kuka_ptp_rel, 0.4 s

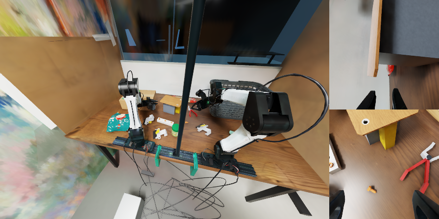R joints 11 78 55 -31 -30 -28, 320 -100 187, 41 58 -71, 78 -62 -6, 72. L joints 23 110 42 34 71 112, 399 244 118, 62 -76 -19, -25 4 -97, 19. Camera -296 9 621, 76 17 -63, 22 -98 0

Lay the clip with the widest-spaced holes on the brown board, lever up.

R: PTP_REL {A1 -1.12, A2 0.34, A3 -0.14, A4 -9.86, A5 6.22, A6 -3.43}
R: GRIP(72.0)
L: PTP_REL {A1 1.84, A2 -8.68, A3 -2.32, A4 -6.15, A5 -1.20, A6 -10.94}
L: GRIP(60.4)
